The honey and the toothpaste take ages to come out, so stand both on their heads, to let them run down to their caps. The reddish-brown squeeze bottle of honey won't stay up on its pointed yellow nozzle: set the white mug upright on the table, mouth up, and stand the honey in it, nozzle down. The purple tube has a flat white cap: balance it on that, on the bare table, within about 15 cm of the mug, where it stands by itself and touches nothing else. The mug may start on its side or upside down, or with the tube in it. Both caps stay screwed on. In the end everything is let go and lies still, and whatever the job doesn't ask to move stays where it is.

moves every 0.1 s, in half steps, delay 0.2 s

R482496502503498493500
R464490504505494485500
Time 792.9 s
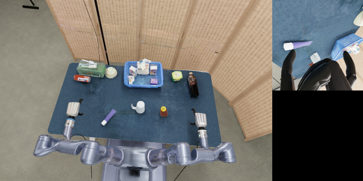C562 R615808354446574541504453588097e629735276 L403797368556574539499454589096e385725289

R441484508509490480500
R431480511512488475500
R442484509511490483500
R443484508510492482500
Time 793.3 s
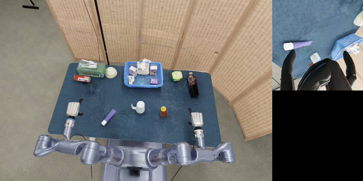C562 R606805355457580543491449586097e628737276 L403797368556574539499454589096e385725289

R434482509510490475500
R439484509508490483500
R443484508510490482500
R436482508511490476500
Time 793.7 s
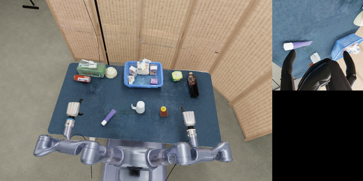C562 R595802357467583545477446581097e627742278 L403797368556574539499454589096e385725289

R438484507508490483500
R441486508508490483500
R434484509510488475500
R439486506508490483500
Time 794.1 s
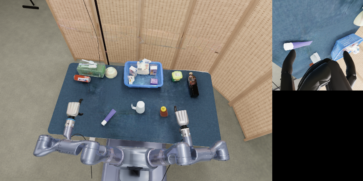C562 R585799359477584549465446577097e626746280 L403797368556574539499454589096e385725289

R439486506508490483500
R434484509510490475500
R441486508507490481500
R439494509508490483500
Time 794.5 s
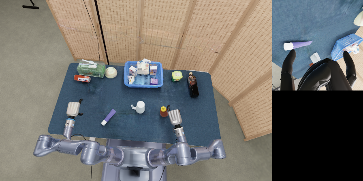C562 R574796360489584553451449570097e624751283 L403797368556574539499454589096e385725289

R433500510511488473500
R441502508509488480500
R443508508508490483500
R438516512511490476500
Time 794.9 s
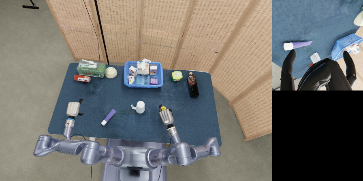C562 R560795362499581559436455562097e620758287 L403797368556574539499454589096e385725289

R442518509507490481500
R442518509509490480500
R437520513510490475500
R442518509507490478500
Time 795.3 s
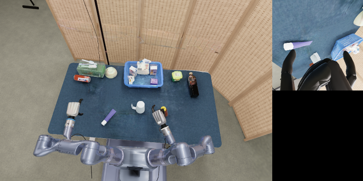C562 R551798364508577564427461556097e615763291 L403797368556574539499454589096e385725289

R442518509509492480500
R437522513510490475500
R442518509506490480500
R444516510507490478500
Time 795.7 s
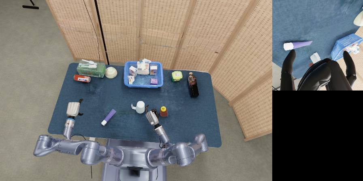C562 R538802366518569570416473548097e607770295 L403797368556574539499454589096e385725289

R436520511510490475500
R442520509507490481500
R449516507506492484500
R458512508507494481500
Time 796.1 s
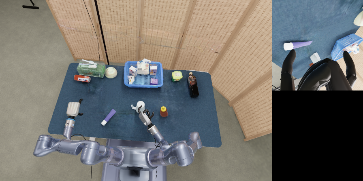C562 R528805368523562575410483541097e601773299 L403797368556574539499454589096e385725289

R457512507505494485500
R466510506504494488500
R473510503503496491500
R479508504503496493500
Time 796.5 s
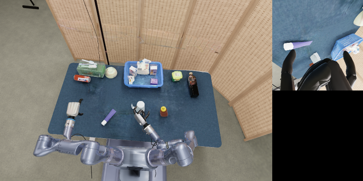C562 R520808369527555579407493537097e596775302 L403797368556574539499454589096e385725289

R482506505501496494500
R483504504501498494500
R485504503501498494500
R485504503502498496500
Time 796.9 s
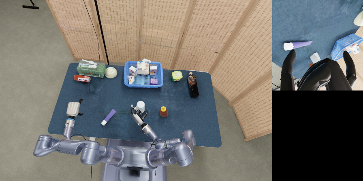C562 R516809370528552580406497534097e593776303 L403797368556574539499454589096e385725289

R487504502504498495500
R489502502e488498515
R493500500e494496513
hold
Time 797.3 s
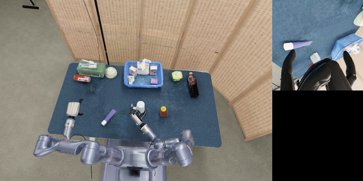C562 R513810371529550582406500533097e591777304 L403797368556574539499454589096e385725289

hold
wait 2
R503510512
R507518522
R510518527
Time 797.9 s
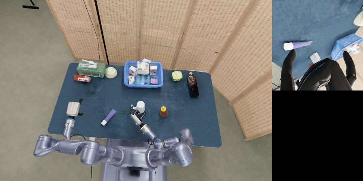C562 R513810371528550582406500533097e590776305 L403797368556574539499454589096e385725289

R506514524
R505512523
R505510518
R503506515
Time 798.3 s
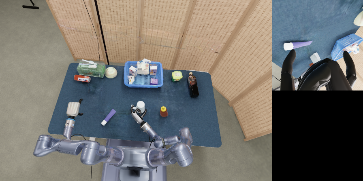C562 R515815376529550582406500533097e589776307 L403797368556574539499454589096e385725289

R501502509
R500504507
R502506511
R503506512e493492514
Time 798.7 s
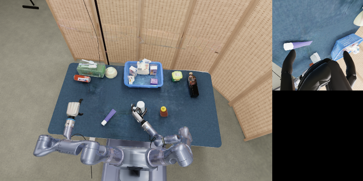C562 R516816378529550582406500533097e588775309 L403797368556574539499454589096e385725289

R502504511e493492514
R502502506
hold
hold
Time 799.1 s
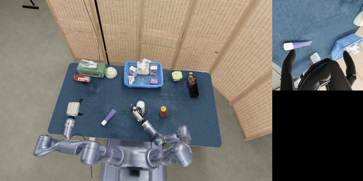C562 R516817380528550582406500533097e587775310 L403797368556574539499454589096e385725289

hold
R500500500499500498460
R500500500499500498460
R500500500500500500460
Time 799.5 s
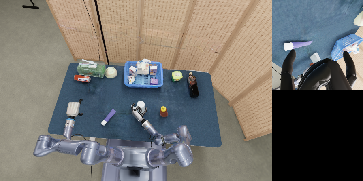C562 R516817380528550582406500533086e587775310 L403797368556574539499454589096e385725289

R501500502500500500460
R500500500500500500460
R500500500500500500460
R500484500
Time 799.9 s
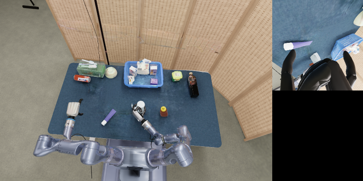C562 R516817380529550582406500533063e587774310 L403797368556574539499454589096e385725289

R500470500
R504466502488504508490
R506472501480508513490
R508480502473512517490
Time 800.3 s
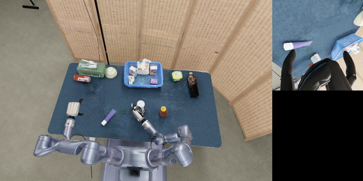C562 R516813380528551581406500533063e589773311 L403797368556574539499454589096e385725289

R509492503468512521490
R509496503466514522490
R511496502468514521490
R508496502468512521490e510480515
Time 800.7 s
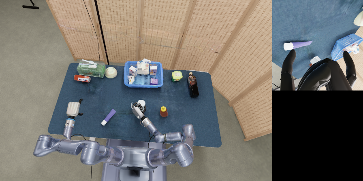C562 R517810380526569567409495541063e594770311 L403797368556574539499454589096e385725289

R509494503467512519490e509474521
R508492505467514519490
R508492502468514521490
R508492502468514521490
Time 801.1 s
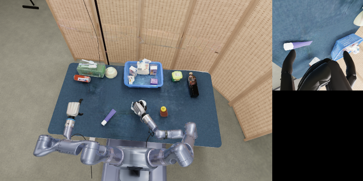C562 R519809381519588543414494551063e596766314 L403797368556574539499454589096e385725289

R509492503470512520490
R508500505470512520490
R507510503468512521490
R507516503468512521490
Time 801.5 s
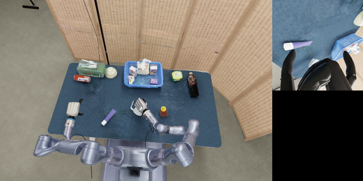C562 R520809381509597521421494561063e598761317 L403797368556574539499454589096e385725289

R507520503467512519490e508470516
R509524503467514519490e507468515
R508524505470514520490
R509526503470512520490
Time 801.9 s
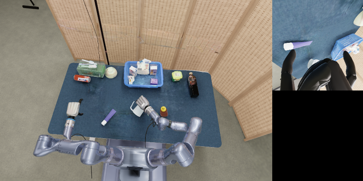C562 R521813381496600500426498568063e600756319 L403797368556574539499454589096e385725289

R507524503470512520490
R508524505467512519490
R507522503472510519490
R505512504482508512490
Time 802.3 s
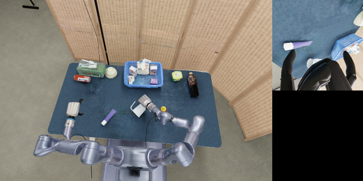C562 R523818381481596478433504574063e601752320 L403797368556574539499454589096e385725289

R503510501485506510490e501480509
R503510501485506510490
R506514501484506508490
R503512501485506510490
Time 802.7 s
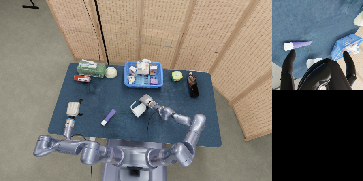C562 R524821381471589466437508577063e602748322 L403797368556574539499454589096e385725289

R503512501485506510490
R506514501485506510490
R503508501490502507490
hold
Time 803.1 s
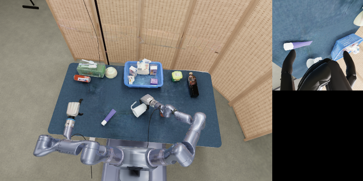C562 R524824382463583458439513578063e602745324 L403797368556574539499454589096e385725289

hold
hold
hold
hold
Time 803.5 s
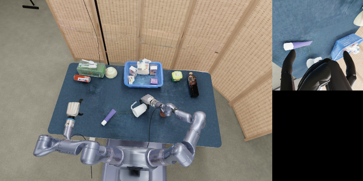C562 R524825381461581456439514578063e601743324 L403797368556574539499454589096e385725289

R501510502
R501518502501500497490
R499514498
R498512497
R502514499
R502516499
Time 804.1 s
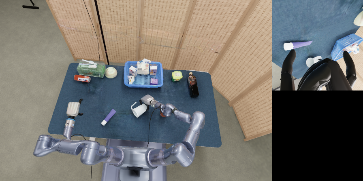C562 R524827382462581456439514578063e601745324 L403797368556574539499454589096e385725289

R500514500
R499510498
R499508498
R499508498
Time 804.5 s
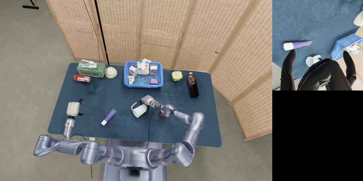C562 R525829382462582456440514578063e600747324 L403797368556574539499454589096e385725289

R499506498
R499504498
hold
hold
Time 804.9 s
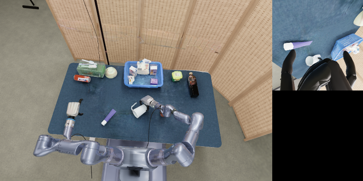C562 R525830382462581456440514578063e600748324 L403797368556574539499454589096e385725289

R499502498502500499537
R499502498500500500537
R499500498500500500527
R502500499500500500507
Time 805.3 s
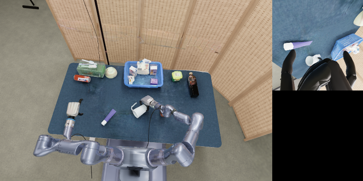C562 R525831382462582456440514578075e600748323 L403797368556574539499454589096e385725289

hold
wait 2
R508478509
R514454517
R515428523503500498500
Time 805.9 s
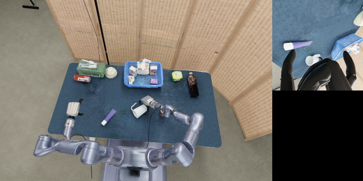C562 R525830382462582456440514578089e600747324 L403797368556574539499454589096e385725289

R514418522507498496500
R501446504518498488500
R484480487526500481500
R469502470529498479500e479564497
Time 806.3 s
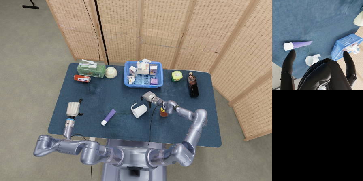C562 R528817386465585460440513579089e602737326 L403797368556574539499454589096e385725289

R471502474529498479500e467556505
R481502481519498485500
R483502485516500487500
R485502488517500486500
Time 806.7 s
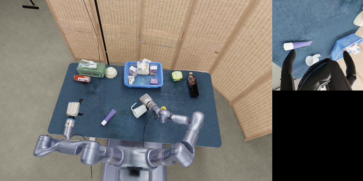C562 R523816381478595476440506580089e599746325 L403797368556574539499454589096e385725289

R478504481514498489500
R484502487511498491500
R488502489508498495500
R489502490510498493500
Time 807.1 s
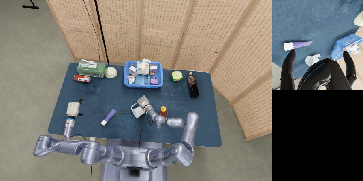C562 R520817378487598487441503580089e593753326 L403797368556574539499454589096e385725289

R489502490510500493500
R485502488509500492500
R489502490506498494500
R492502495
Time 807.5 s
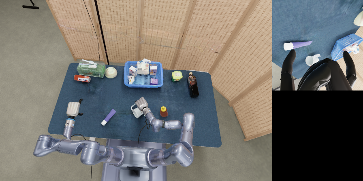C562 R519817377492600494441501581089e589756326 L403797368556574539499454589096e385725289

hold
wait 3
R497512499
R496526501
R494536499
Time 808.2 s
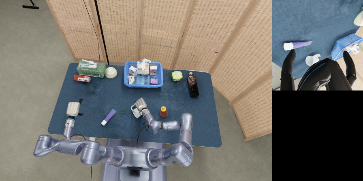C562 R518817376493600495440500580089e587757326 L403797368556574539499454589096e385725289

R497534499
R497528499
R497522499
R496518498
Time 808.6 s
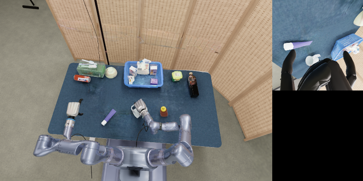C562 R517824377494600495440500580089e586760324 L403797368556574539499454589096e385725289

R499512498
R499510498
R499512498
R499516498e493498504
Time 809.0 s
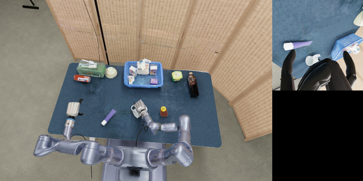C562 R516826376494600495440500580089e585762324 L403797368556574539499454589096e385725289

R501514497e494494506
R500506500
hold
hold
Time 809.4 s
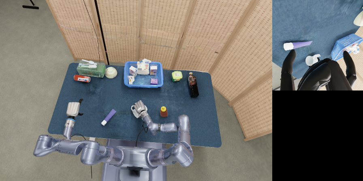C562 R516829376493600494440501580089e584762324 L403797368556574539499454589096e385725289

hold
hold
R500500500501500502460
R500500500500500500460
R502502499500500500460
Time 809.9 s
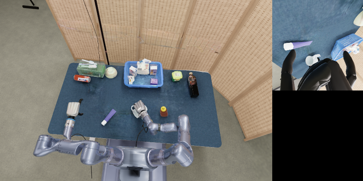C562 R516829376493600495440500580074e584762324 L403797368556574539499454589096e385725289

R502502499500500500460
R502500499500500500460
R502500499500500500460
R500486500
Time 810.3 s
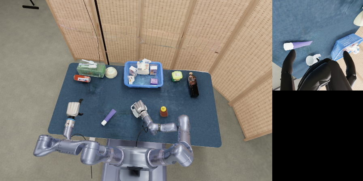C562 R516829376493600495440500580067e584762324 L403797368556574539499454589096e385725289

R500470500
R495464503494504513490
R493470504489508524490
R493482504486508530490
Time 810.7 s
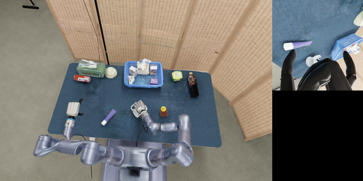C562 R516825376490599493440500580067e586760324 L403797368556574539499454589096e385725289

R491492504485508536490
R492496503485510536490
R493494504485510536490
R491494504485508536490e532504477
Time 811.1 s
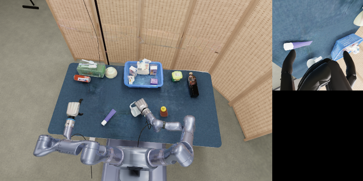C562 R514823376466593483447495584067e593760321 L403797368556574539499454589096e385725289

R492496505484508534490e529506474
R492496505484508534490
R491494504484510537490
R489496502485508536490
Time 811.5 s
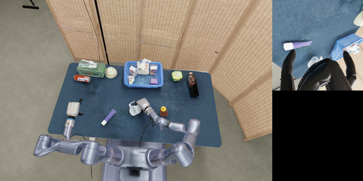C562 R512823376445580477453493588067e598762316 L403797368556574539499454589096e385725289

R489496502485508536490
R489496502484508537490
R489496502484510537490
R489496502485510536490
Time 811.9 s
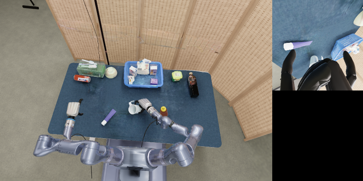C562 R510823376425560472460493592067e601767308 L403797368556574539499454589096e385725289

R488496500485508536490
R488494500484508537490
R488494503484508537490
R488494503484510537490
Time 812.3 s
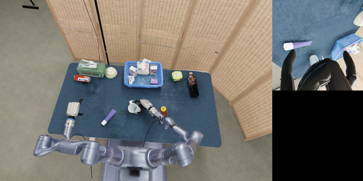C562 R507822376411535472468495595067e599774300 L403797368556574539499454589096e385725289

R487494502485510539490
R488494500487508532490
R493496500489506524490
R496494501496502512490
